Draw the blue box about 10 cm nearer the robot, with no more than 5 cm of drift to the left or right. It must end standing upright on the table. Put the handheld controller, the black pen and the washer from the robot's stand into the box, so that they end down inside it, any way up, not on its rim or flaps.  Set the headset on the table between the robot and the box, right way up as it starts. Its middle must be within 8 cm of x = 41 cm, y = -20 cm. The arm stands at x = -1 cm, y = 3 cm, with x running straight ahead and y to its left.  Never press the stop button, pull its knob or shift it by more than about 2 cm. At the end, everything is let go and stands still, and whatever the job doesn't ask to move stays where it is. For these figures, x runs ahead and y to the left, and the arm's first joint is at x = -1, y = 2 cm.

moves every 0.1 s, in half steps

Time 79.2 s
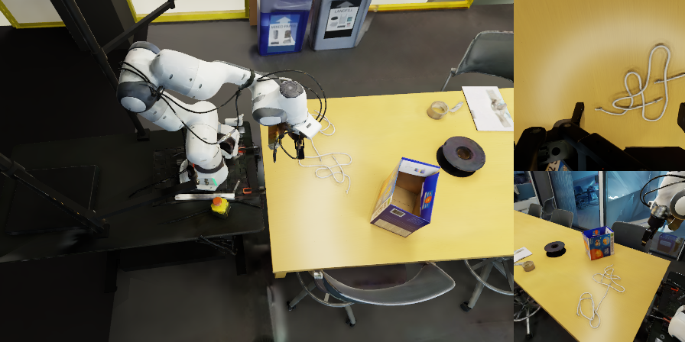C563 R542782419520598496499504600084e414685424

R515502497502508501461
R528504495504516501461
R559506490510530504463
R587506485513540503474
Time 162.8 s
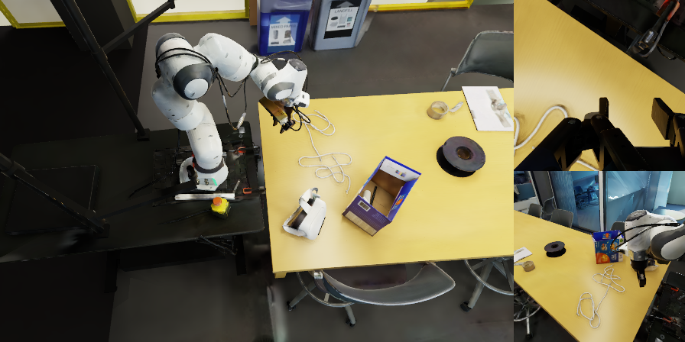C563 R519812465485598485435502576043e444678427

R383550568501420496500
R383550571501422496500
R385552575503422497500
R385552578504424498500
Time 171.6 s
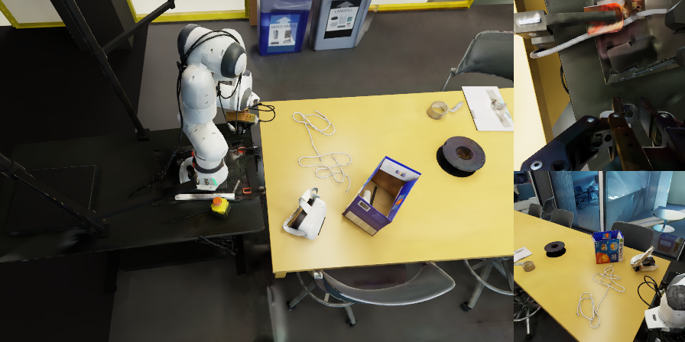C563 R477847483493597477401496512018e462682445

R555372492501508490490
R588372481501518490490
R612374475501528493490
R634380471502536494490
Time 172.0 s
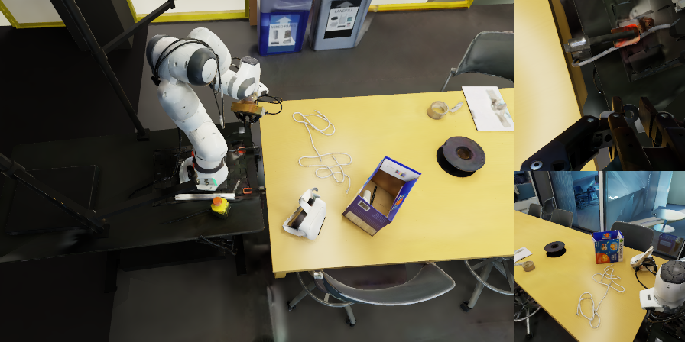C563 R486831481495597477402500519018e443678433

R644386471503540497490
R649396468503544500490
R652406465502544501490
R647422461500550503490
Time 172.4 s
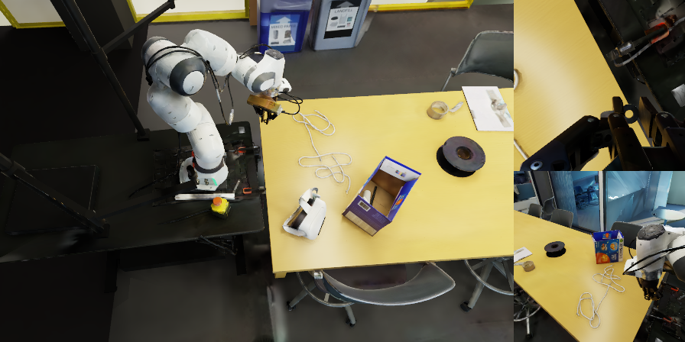C563 R510812475491598482410500544018e438678428

R641436456499554504490
R629456455498564506490
R620470456498572506490
R617484456498578509490
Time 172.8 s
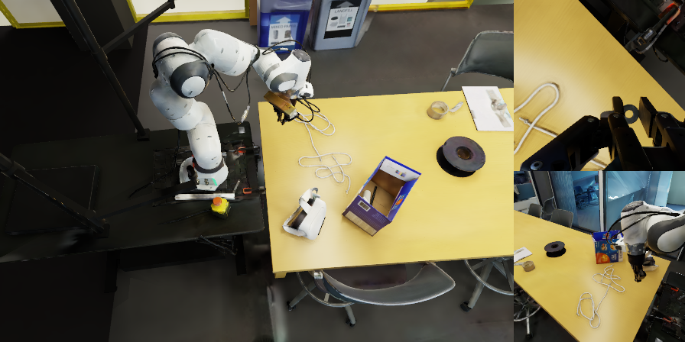C563 R525804468485598487425498566018e443678428

R616490455499582510490
R614494454501584511490
R616496452502584510490
R617498450502584510490
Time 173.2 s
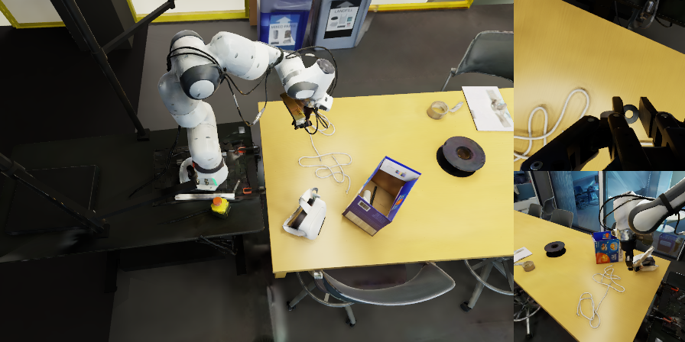C563 R541800459479598498461494592018e454678428

R617498448502584510490
R618500446502586513490
R617500445502586513490
R618502443502586513490
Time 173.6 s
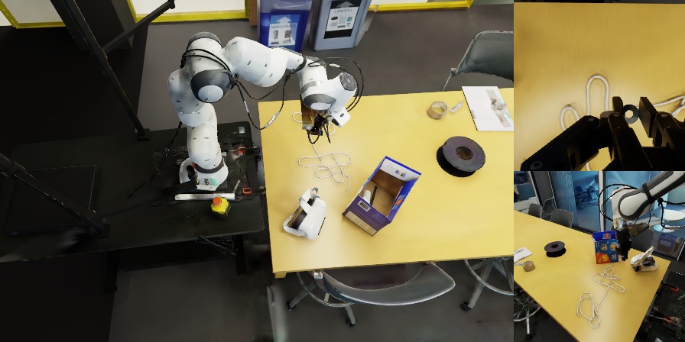C563 R556797451478597511501489599018e464680427

R619504442501584511490
R619504439501584514490
R619506439501584514490
R619508436501586514490
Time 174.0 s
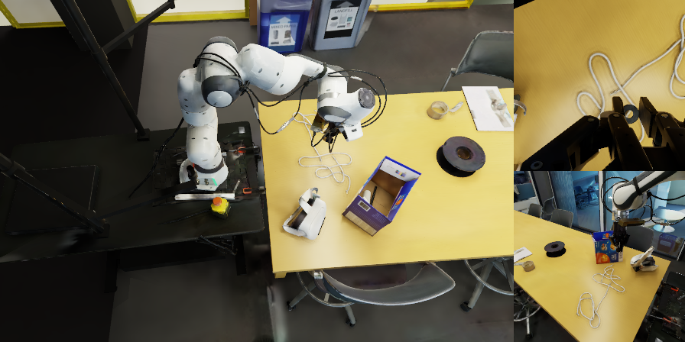C563 R571794443482596523541486590018e473682425

R620510435501586514490
R619514433501584514490
R619516433501584514490
R631520425501576514490
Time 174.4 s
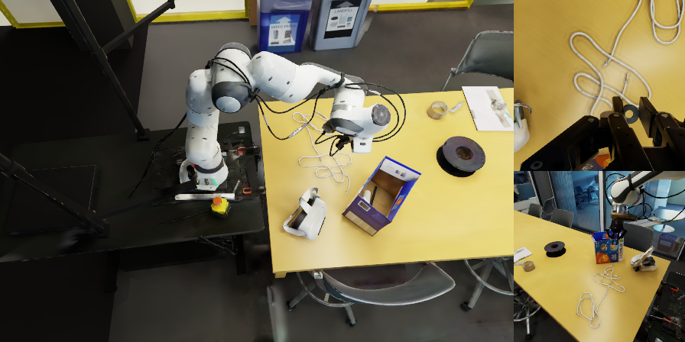C563 R587792434490594532574485566018e482686422

R644524416501568514490
R658530406500558513490
R667536399500552513490
R665544402500546513490
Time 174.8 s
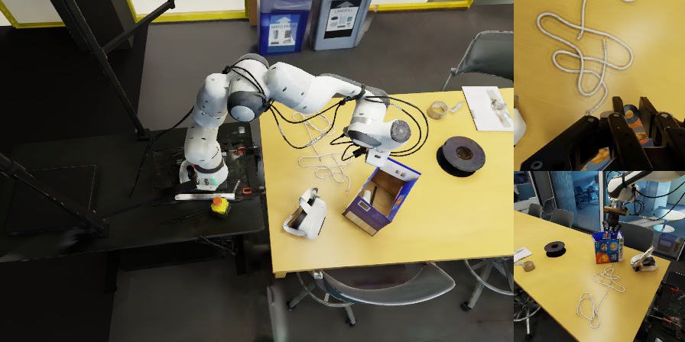C563 R604790424497593536588485545018e492692420

R659548405500542513490
R643550417498536511490
R629550424498534511490
R609548438496528510490
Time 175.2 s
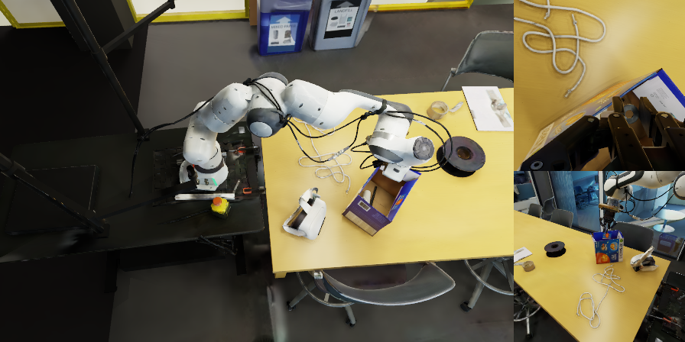C563 R624792411502592539595486527018e508706414

R594546446496524510490
R574542458495520509490
R557542465495518509490
R538540475495514509490
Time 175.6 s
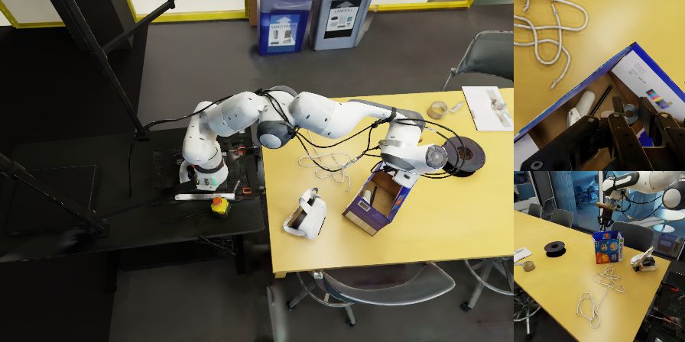C563 R634793406504592539597487520018e515716411

R524538481495510509490
R516538485495508509490
R510536488493508508490
R508538488493508508490
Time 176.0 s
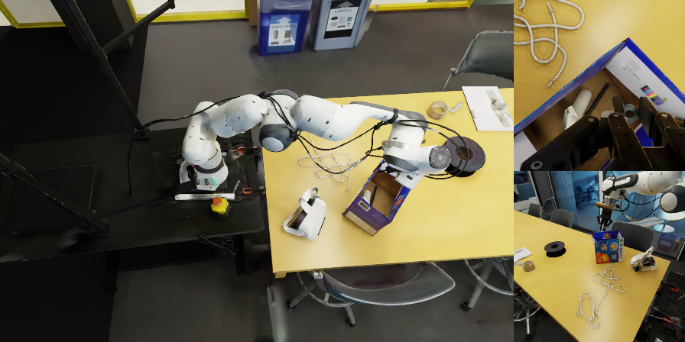C563 R636793405504592539597487519018e517720410

R505538488493508508490
R504536490495506506490
R504528493496504505490
R503514497
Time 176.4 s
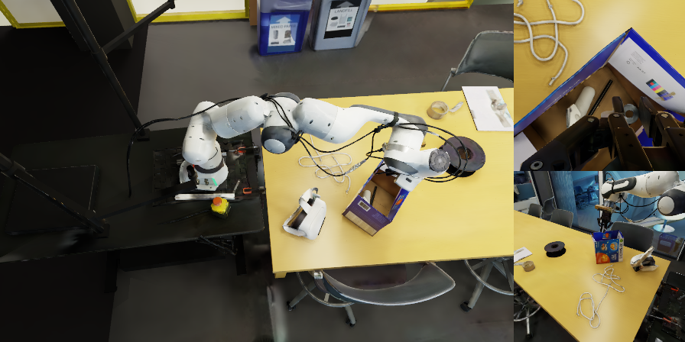C563 R636798404503593538598491516018e518722410

hold
R498494499
R497492497
R496496499
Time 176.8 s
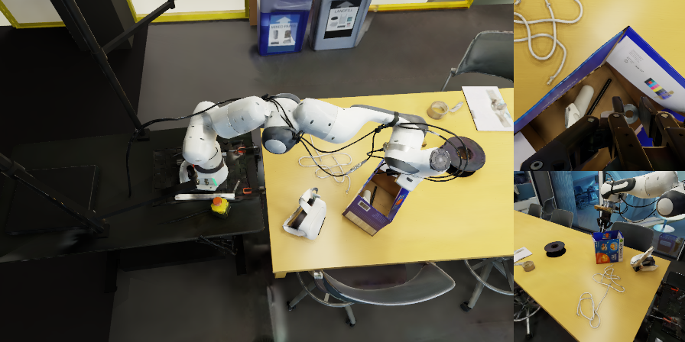C563 R637798404503593537598491516018e519723410

R496498499
R494500500
R494500500
R496500499
R496500499
R496500499
R496500499
R496500499
R496500499
R496498499
R497498500
R497498500
hold
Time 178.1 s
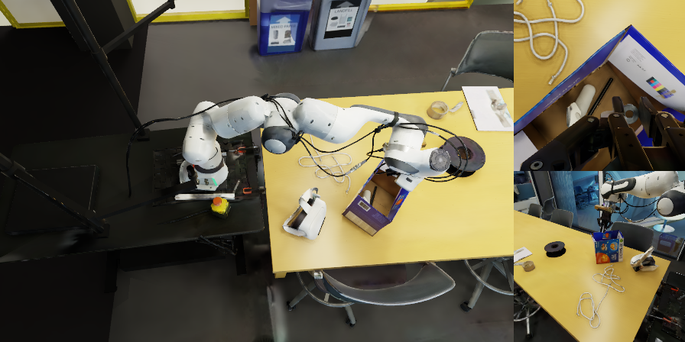C563 R636798404502593537598491516018e519723410

hold
hold
R500518503
R502536504500498500490
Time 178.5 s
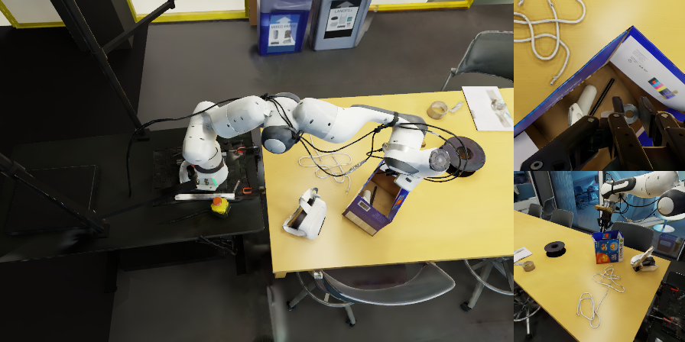C563 R635798404502593537598492516018e519723410

R503568503501496498490
R509594502
R514620502503496497490
R517638502503494497490
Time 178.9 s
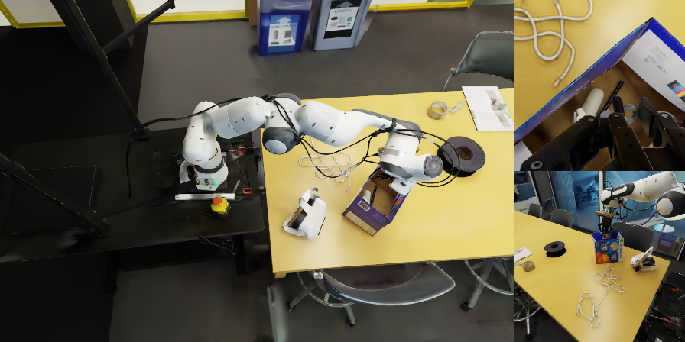C563 R633810405499592538598494518018e520725410

R520640501504494495490
R524638500504496493490
R524620500504498493490
R526602501504498493490
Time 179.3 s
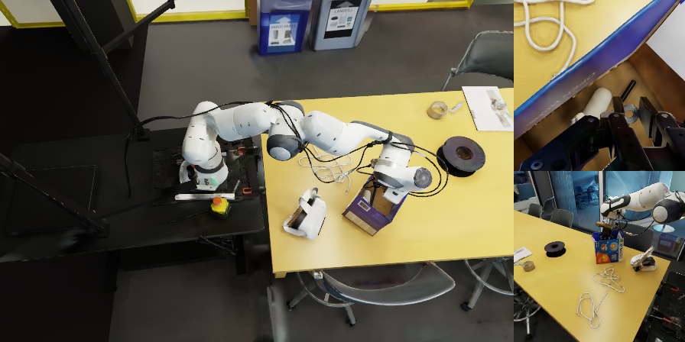C563 R633827405497592539598495520018e523732409

R524584505505500494490
R526574507505502494490
R529566506505506494490
R530562508504508495490
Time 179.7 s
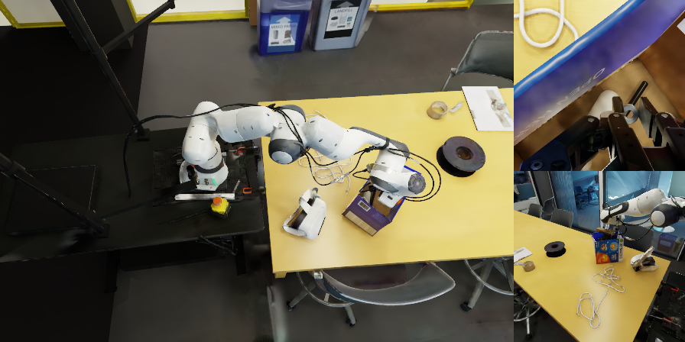C563 R631840406495592539598496521018e524738409

R532558506504520501490
R533554508503532505490
R536550505503542508490
R536548505502548513490
